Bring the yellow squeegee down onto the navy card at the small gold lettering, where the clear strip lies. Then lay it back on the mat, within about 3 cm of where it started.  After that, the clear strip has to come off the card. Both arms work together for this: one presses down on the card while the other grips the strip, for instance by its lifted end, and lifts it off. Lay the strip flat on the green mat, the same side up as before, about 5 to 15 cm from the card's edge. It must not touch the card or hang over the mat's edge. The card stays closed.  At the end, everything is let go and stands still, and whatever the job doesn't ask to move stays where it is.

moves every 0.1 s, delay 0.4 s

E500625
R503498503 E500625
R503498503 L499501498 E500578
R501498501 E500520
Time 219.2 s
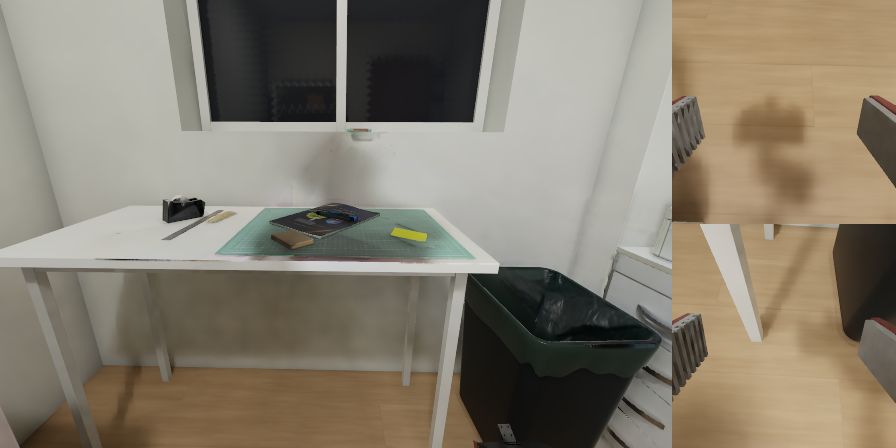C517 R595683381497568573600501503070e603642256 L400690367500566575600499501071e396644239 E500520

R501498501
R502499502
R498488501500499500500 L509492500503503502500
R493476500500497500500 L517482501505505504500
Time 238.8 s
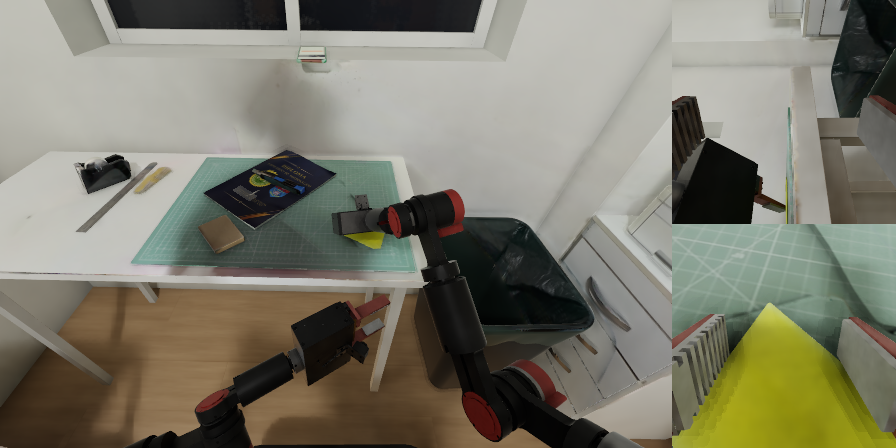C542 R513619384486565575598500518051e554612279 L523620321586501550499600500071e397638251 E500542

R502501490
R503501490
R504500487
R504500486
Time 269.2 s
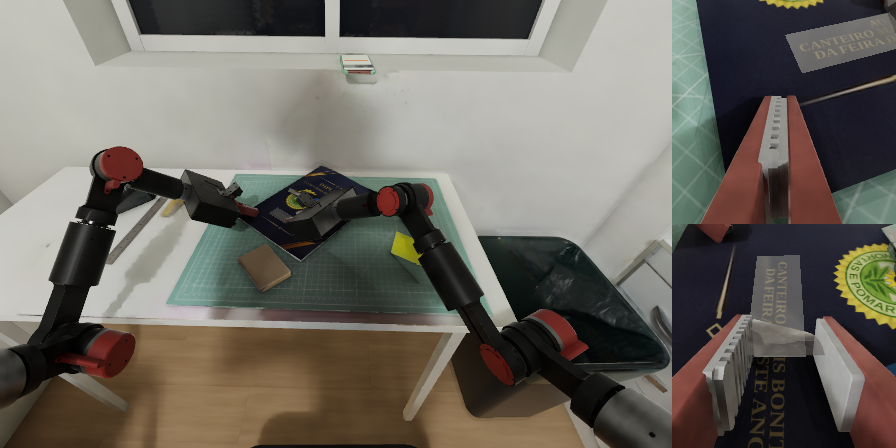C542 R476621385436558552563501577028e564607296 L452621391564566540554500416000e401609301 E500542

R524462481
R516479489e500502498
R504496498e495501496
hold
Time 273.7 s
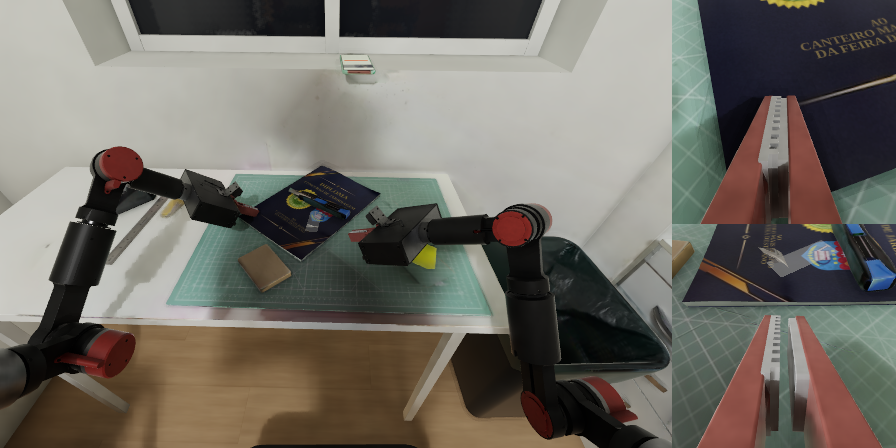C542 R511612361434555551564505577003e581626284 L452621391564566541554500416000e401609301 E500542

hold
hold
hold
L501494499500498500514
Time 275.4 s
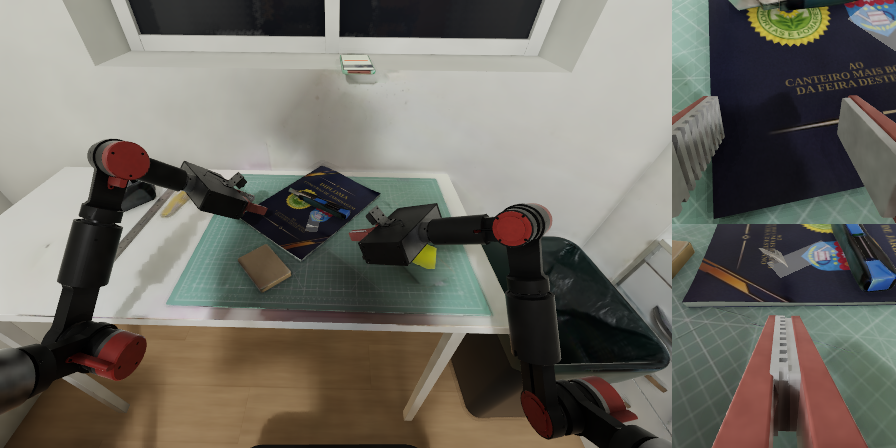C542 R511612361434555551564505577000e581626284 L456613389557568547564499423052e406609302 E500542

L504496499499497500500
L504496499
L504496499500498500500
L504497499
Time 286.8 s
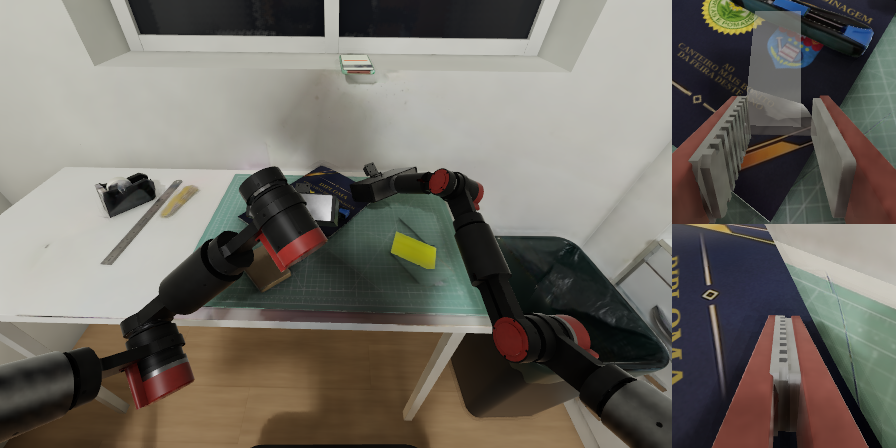C542 R517620420455552573585500553000e569603300 L487606368507574567599500489028e436602302 E500542

L531516464499534499500e481516494
L527512463501530498500e482514494
L520508467501523498500e485512495
L511505479500514499500e491507497
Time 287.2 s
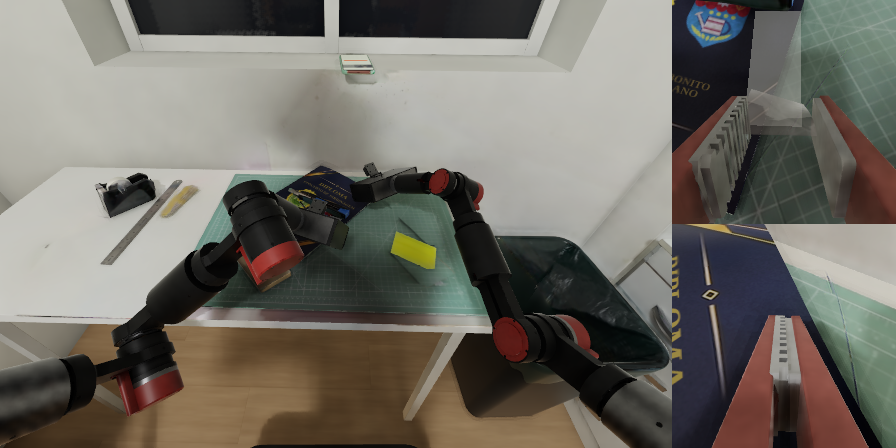C542 R517620420455552573585500553000e569603300 L498612361529576558589501454028e431606301 E500542

L504502492500505499500e496503498
hold
hold
hold
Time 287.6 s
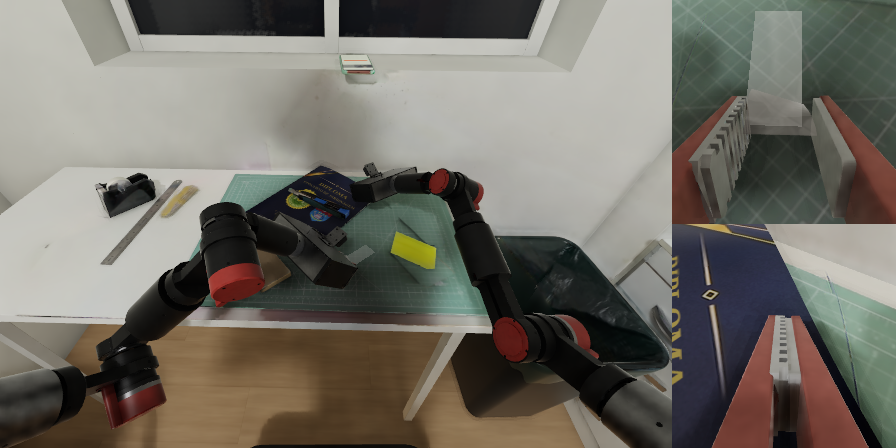C542 R517620420455552573585500553000e569603300 L508617346551575543564501423028e424612298 E500542

hold
L500506501
L500512501
L499511500
L499507500e507510489
L500505500e510509488
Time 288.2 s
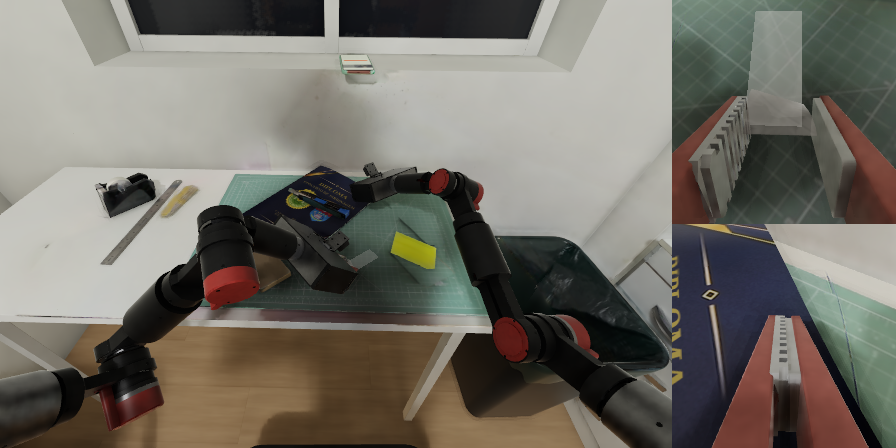C542 R517620420455552573585500553000e569603300 L509618345553574541561500421028e423613298 E500542

L501503499500500500526
L500500500500500500526
L500499500500500500516
hold
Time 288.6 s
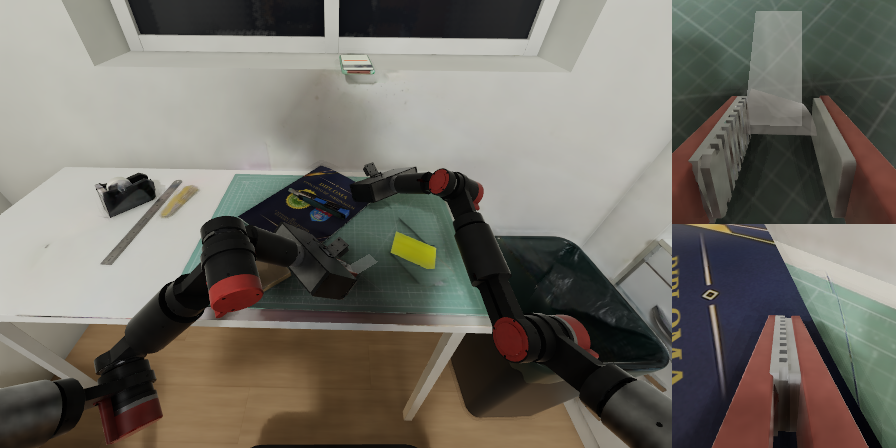C542 R517620420455552573585500553000e569603300 L509622345553574541561500421028e424616295 E500542

hold
hold
hold
R501490498500500500514 L500490500500500500504
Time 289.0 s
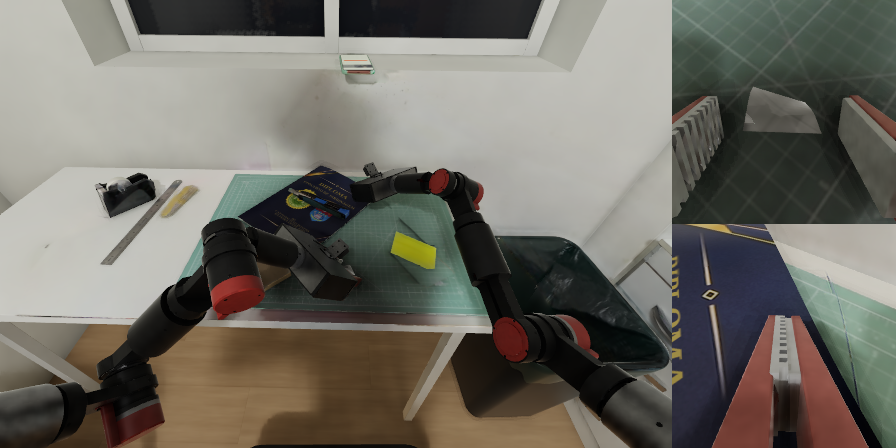C542 R517620420455552573585500553000e569603300 L509622345553574541561500421053e425617294 E500542

R501479497500500500514 L499480500
R506468491500500500540 L496468498500500500510
R510460485500500500540 L494460495500500500508e518482509
R511467482501500500540 L490466492501500500509e515487505
R512476480501500500534 L488474489500500500506
R507489489500500500522e495502496 L493487494
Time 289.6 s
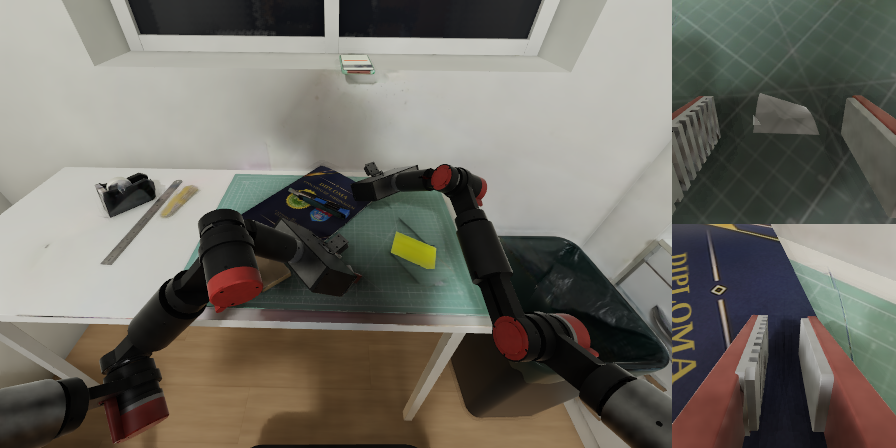C542 R518617418455554571585500553019e569603301 L508617345552575541561500421059e426615296 E500542

R502497498500500500510e495498498 L499497499
hold
hold
hold
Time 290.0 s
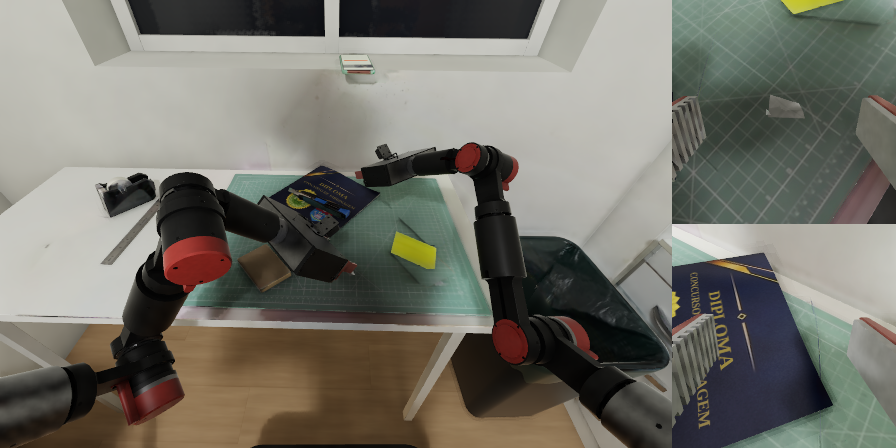C542 R523603411455553572585499553065e569604300 L504604342552575541561501421070e431609299 E500542

hold
hold
hold
hold
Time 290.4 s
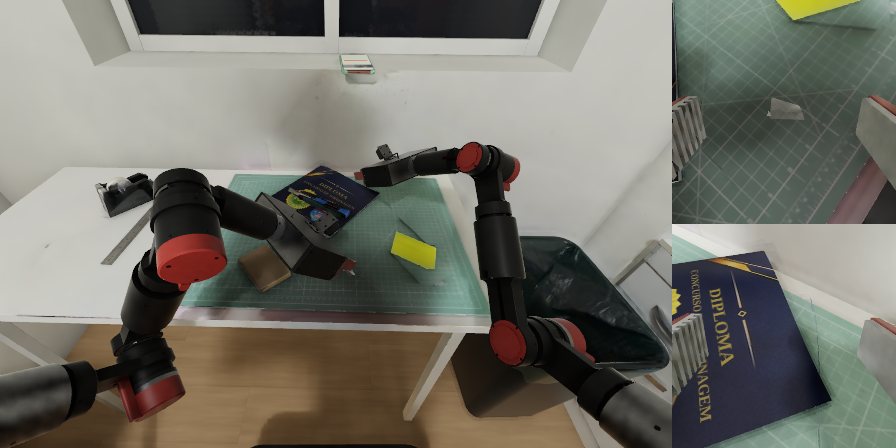C542 R523603410455553572585499553070e568604299 L504603341552575541561501421070e431608299 E500542

hold
hold
hold
hold
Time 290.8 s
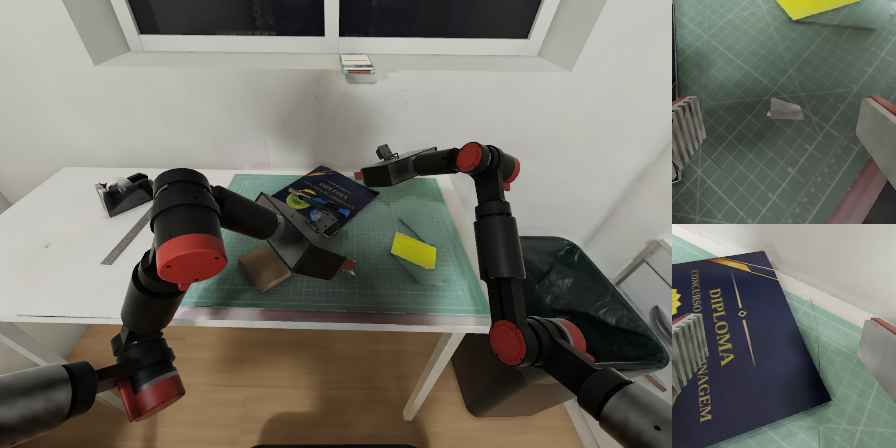C542 R523603410455553572585499553070e568604299 L504603341552575541561501421070e431608299 E500542

hold
hold
hold
hold
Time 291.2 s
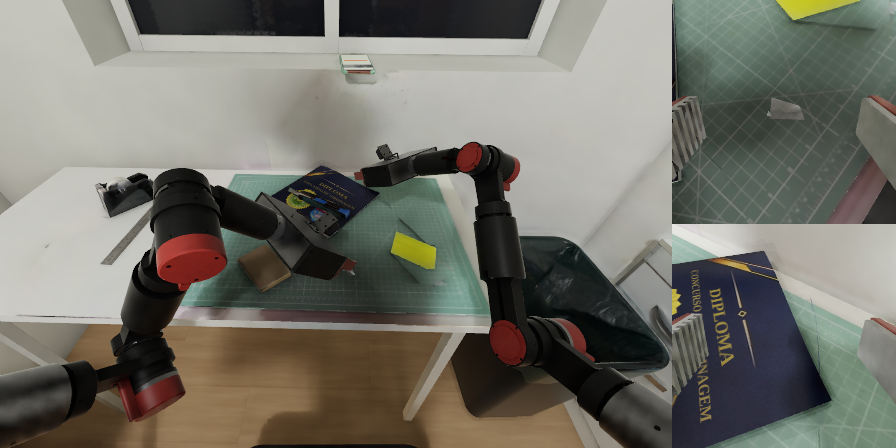C542 R523603410455553572585499553070e568604299 L504603341552575541561501421070e431608299 E500542

done
